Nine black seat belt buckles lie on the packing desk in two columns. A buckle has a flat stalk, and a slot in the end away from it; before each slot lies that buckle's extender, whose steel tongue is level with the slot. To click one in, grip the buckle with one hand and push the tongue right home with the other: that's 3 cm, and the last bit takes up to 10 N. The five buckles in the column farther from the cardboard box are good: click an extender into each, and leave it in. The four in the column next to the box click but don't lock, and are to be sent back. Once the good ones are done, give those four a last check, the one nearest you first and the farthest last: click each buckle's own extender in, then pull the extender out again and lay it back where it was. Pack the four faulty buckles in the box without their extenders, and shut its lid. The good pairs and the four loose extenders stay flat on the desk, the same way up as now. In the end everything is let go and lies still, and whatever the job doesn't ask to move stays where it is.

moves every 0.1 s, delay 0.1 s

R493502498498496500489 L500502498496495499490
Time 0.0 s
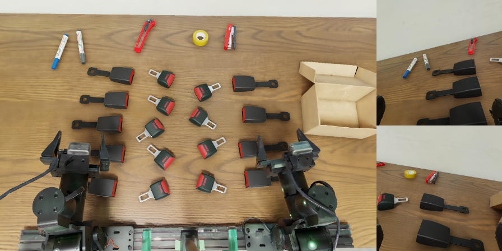C571 R567653301488510599598486513095 L445652300498512599596527499095

R487504495496492500489 L500505495492490498490
R471507489493482499495 L497504490485477496495
R455505484491472499500 L488497486482464494500
R443500479491464499500 L478493484481452491500
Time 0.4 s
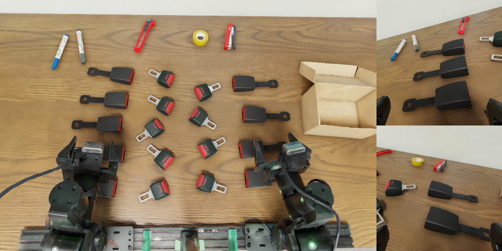C571 R563659299480521596597487523085 L452660297496533594596527494086

R438496476490460498500 L470491484484444489500
R436497475490459496500 L475486487490442484500
R436498474490458495500 L486484491496444479500
R438498475493459494500 L497489494499446474500
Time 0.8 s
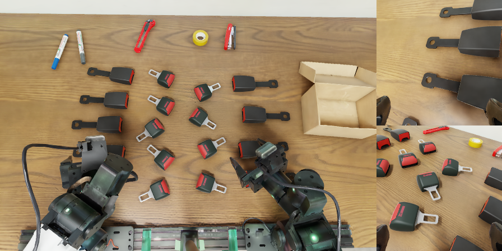C571 R545666292447539576580493560085 L446666288457565563590535526085

R440496476494459493500 L505497494499449471500
R440496476496459492500 L509506492497452467500
R441496478497459492500 L512511489494454466500
R441496479499460491500 L514513487492457464500
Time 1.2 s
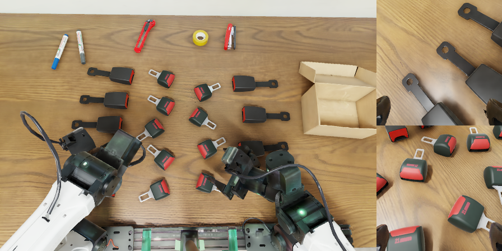C571 R527671283427556540547498588085 L444666284449581529573523565085

R442496480500460491500 L517514487492459463500
R442498481502460491500 L518514487493461462500
R442498482503460492500 L519514487495462461500
R444500482504460492500 L520513487497464460500
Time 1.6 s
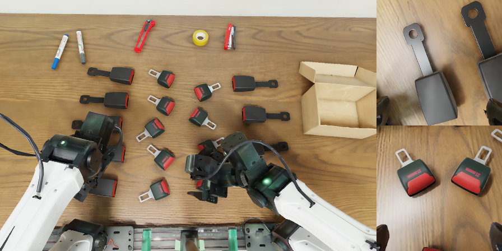C571 R510676276428570503507503600085 L445672278473596501543510590085

R445500483505461493500 L520513487499466460500
R455497488506469497500 L519512487501473466500
R464495492506476500500 L518508492503480472500
R478492497505485502500 L515503499504489482500
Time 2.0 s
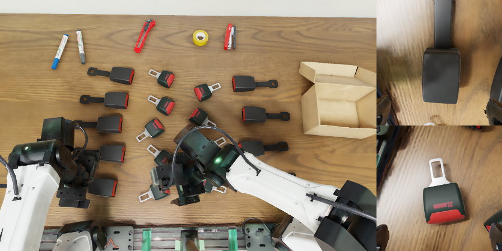C571 R496680270442578478471506596085 L448677272509599494509505599085

R485492500503491504500 L511500502504496489500
R489491501502495504500 L507499504503499494500
R490492501501497503500 L503499503503500497500
R490492501500498503500 L502500503
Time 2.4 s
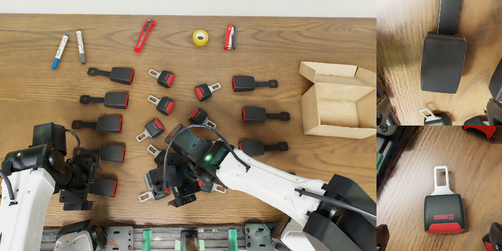C571 R494680269444579475463503593085 L450677272520598497503503600085

R491492501500498503500 L501500503
R493494500500498503500
R495496498
R497498498
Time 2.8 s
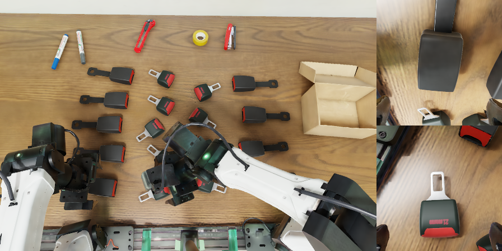C571 R492678270443578475462502592085 L451677272522598498503501600085

R498498499
hold
hold
hold
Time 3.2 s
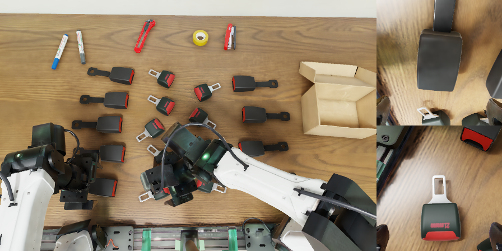C571 R492678269443578474461502592085 L451677272522598499503501600085

hold
R499507498500502500485 L499507499499503500500
R498514494500502500485 L498515498499507500500
R501528492499503498493 L498526496499509500500
R508543490497503495500 L499534495498509500500
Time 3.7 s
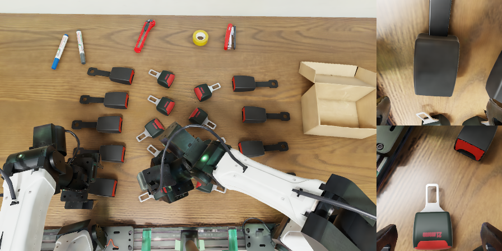C571 R488678270439575476460497592070 L450680273522598500506499600085

R511545494496504493500 L500532495497506500500
R512540497497503493500 L500528495497503500500
R510528498498503495500 L500518496497502500500
R510521499498503496500 L500512496497501500500
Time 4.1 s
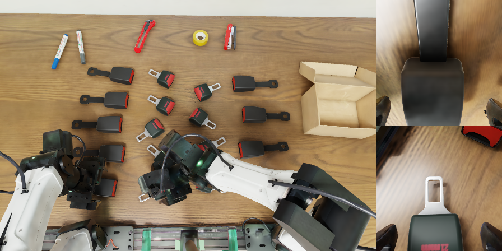C571 R488687269440576475461499592070 L450689273522598499512498599085

R511515498499503496500 L500506497
R511513498499503496500 L500504498
R511511498498503496500 L499502498
R511511498499503496500 L499502498
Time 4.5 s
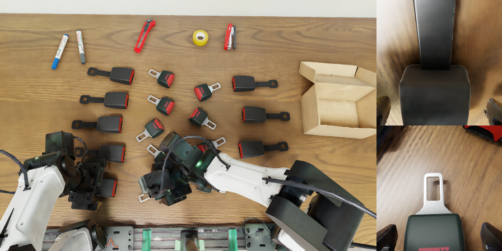C571 R488690269440576475461499592070 L450692272522598498512499599085

R511511498499503496500 L500502498
R511511498498503496500 L500502498
R508508499499502496500 L499501498
R504504500
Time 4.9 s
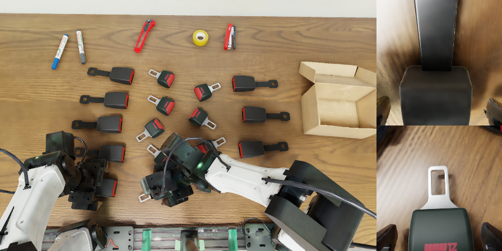C571 R490691268441577475461500592070 L450692272522597497512500599085

R503503500
R503502500
R502502499
hold
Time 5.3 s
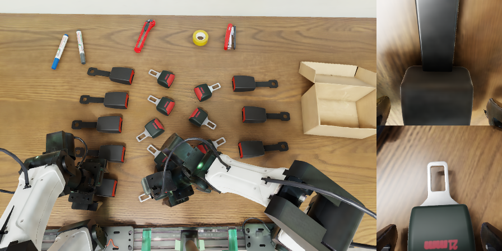C571 R490692268442578476462501593070 L450692272522597497512501599085

hold
hold
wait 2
R500500500500500500460 L500500501500500500460
R500499500500500500460 L500500501500500500460
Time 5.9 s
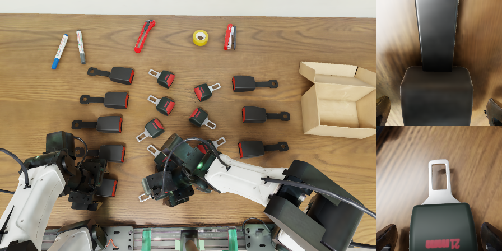C571 R491693268442578476462501593060 L451692272522597497512501599074

R500499500500500500460 L500500501500500500460
R500499500500500501460 L500500501500500500460
R500499500500500500460 L500500501500500500460
L500500500500500500460
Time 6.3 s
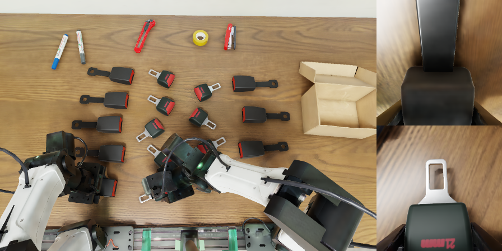C571 R491693268442578476462501593050 L451692272522597496512501599050

hold
hold
R497498500500503500490
R494497500500506500490
R488495500500515500490
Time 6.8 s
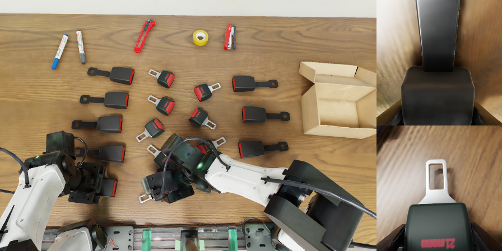C571 R490693268442578476463502593050 L451692272522597496512501599050

R482494500501522500490
R479494499500528499490
R478494501499531499490
R478495504499533500490
